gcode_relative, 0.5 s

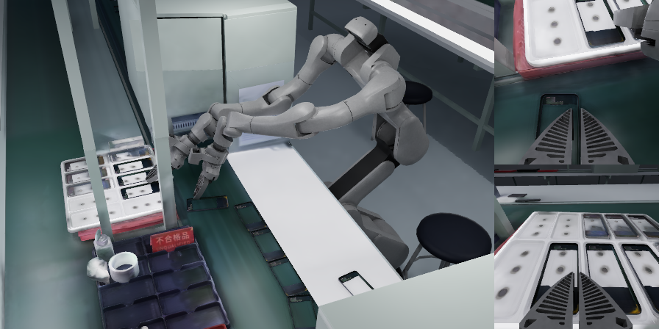R 799 -215 63, 79 2 -61, 2 -100 -1, 6. L 633 -91 25, 40 -7 -91, -19 -98 -1, 12. Camera 990 1484 1273, -28 -78 -56, -94 34 0

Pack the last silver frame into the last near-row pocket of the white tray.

T1 G91 G1 X-43.9 Y25.1 Z19.5 A-0.3 B1.6 C-2.3 S24.1
T2 G91 G1 X-22.9 Y59.0 Z34.8 A-0.2 B0.2 C-2.8 S60.1
